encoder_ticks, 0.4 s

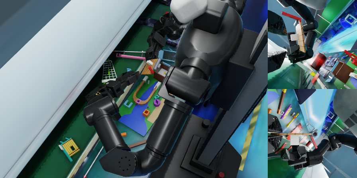R joints -1 -42 25 -99 -15 -53 65, 247 -37 281, -17 98 -7, 71 18 68, 4. L joints -9 60 -22 -118 -117 -35 64, 270 72 307, -25 -96 -13, 82 -14 -55, 33. Camera -68 731 1265, 26 -50 -83, -89 -46 0
2038,1571,2335,921,1881,1446,2788,4,1943,2736,1793,711,719,1655,2777,33

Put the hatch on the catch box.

1965,1637,2351,980,1906,1414,2845,0,1943,2736,1793,711,719,1655,2777,33
